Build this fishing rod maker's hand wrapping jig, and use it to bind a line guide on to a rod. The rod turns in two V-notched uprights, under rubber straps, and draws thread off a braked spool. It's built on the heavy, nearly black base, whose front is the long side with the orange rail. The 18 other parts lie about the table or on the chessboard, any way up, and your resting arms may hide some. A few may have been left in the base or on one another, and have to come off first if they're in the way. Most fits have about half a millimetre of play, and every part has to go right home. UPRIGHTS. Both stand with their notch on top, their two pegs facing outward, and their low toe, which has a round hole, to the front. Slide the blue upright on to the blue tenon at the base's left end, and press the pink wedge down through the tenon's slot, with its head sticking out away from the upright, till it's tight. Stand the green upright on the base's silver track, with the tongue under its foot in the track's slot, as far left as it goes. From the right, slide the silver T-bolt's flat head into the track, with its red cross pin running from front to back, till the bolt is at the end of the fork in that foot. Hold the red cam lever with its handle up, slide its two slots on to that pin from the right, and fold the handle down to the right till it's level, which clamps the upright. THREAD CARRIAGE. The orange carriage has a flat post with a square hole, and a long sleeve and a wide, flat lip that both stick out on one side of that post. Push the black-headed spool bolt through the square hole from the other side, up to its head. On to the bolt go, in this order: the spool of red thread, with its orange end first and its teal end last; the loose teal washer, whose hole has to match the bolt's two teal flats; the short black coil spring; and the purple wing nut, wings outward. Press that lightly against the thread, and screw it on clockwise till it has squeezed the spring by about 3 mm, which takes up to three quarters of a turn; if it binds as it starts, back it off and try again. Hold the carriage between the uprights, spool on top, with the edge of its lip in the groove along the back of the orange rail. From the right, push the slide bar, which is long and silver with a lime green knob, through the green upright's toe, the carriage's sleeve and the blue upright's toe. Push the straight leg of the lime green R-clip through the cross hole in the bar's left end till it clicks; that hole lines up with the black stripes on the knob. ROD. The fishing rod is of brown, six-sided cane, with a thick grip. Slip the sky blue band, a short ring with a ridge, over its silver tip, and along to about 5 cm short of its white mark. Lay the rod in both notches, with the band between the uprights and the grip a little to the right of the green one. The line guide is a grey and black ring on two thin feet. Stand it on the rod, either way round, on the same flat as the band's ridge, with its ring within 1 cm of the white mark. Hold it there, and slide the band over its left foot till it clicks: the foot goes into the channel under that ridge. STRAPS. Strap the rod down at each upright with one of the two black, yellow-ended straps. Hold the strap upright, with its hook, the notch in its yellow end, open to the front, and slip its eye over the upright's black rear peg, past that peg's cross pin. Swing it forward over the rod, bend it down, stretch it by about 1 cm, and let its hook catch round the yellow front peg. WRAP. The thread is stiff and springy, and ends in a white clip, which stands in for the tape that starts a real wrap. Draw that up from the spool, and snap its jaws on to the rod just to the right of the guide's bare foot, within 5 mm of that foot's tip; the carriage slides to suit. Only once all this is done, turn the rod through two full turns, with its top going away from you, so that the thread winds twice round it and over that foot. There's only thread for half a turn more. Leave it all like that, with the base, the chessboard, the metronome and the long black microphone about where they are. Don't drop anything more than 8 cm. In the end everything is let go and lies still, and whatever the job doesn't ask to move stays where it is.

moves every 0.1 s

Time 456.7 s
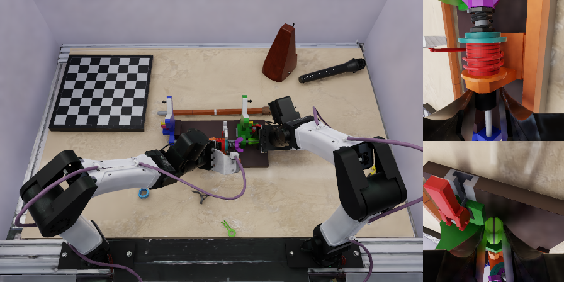C561 R532733374482591536499537407018 L497723365553564557499567426025

R489499499500497505490
R489499499500497505490
R489500499500497505490
R490499499500497505490
R490499499500497505490
R490499499500497505490
R490499499500497505490
R490499499500497505490
R490500499500497505490
R490499499500497505490
R490500499500497505490
R493499499500498505490
R496499499500498505490
R498499499500498504490
R501499499500498504490
R504499499500498504490
R504499499500498504490
R504499499500498504490
R504499499500499503490
